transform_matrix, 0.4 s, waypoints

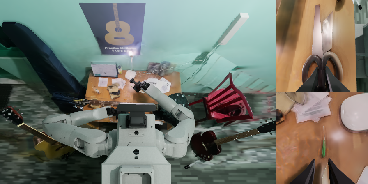R 562 18 53, 29 45 -84, 84 -54 0, 26. L 283 113 22, 5 -53 -84, -100 -7 -1, 14. Camera -29 4 1445, 36 -1 -93, 1 -100 2
right matrix: 0.456 0.840 0.294 0.562 0.707 -0.542 0.454 0.018 0.541 0.000 -0.841 0.053; gripper: 0.026
left matrix: 0.059 -0.997 0.047 0.283 -0.842 -0.075 -0.534 0.113 0.536 -0.008 -0.844 0.022; gripper: 0.014

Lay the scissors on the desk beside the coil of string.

right matrix: 0.451 0.843 0.292 0.565 0.704 -0.538 0.463 0.028 0.548 -0.003 -0.837 0.044
left matrix: 0.060 -0.997 0.040 0.280 -0.840 -0.072 -0.537 0.110 0.539 -0.001 -0.842 0.019; gripper: 0.000
